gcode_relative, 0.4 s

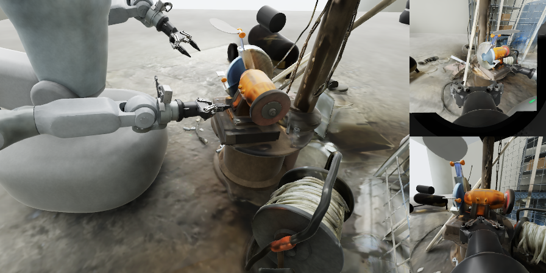R 461 39 324, 88 46 -14, 46 -89 -1, 0. L 299 325 412, 78 -24 -58, -28 -96 2, 97. Camera 455 -611 699, -9 78 -62, 99 12 0

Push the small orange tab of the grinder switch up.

T1 G91 G1 X8.6 Y3.8 Z-0.6
